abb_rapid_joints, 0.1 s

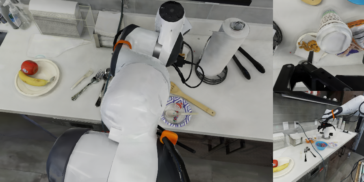R joints -7 21 -8 -101 6 143 -7, 715 -177 207, 34 -7 -94, 20 98 0, 88. Camera 162 -67 915, 45 1 -89, 2 -100 0
MoveAbsJ [-7.1,21.5,-7.7,-101.2,6.4,143.3,-7.3], vmax, fine, tool0;
g_MoveTo 87.8;

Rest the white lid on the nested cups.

Stop;
